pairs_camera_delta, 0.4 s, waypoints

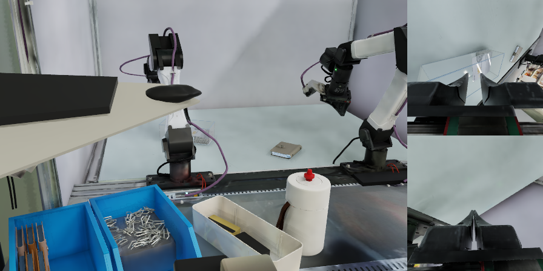R 496 -84 1419, -2 73 68, 20 -66 72, 0. L -68 -46 1501, 63 67 39, 77 -49 -40, 28. Camera 534, 0 -94 -35

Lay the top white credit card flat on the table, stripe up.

R: position x=+1 y=-1 z=+1 rotation rx=+0.0 ry=+0.2 rz=+0.0 | L: position x=+15 y=+21 z=-1 rotation rx=-1.6 ry=-0.1 rz=-0.7
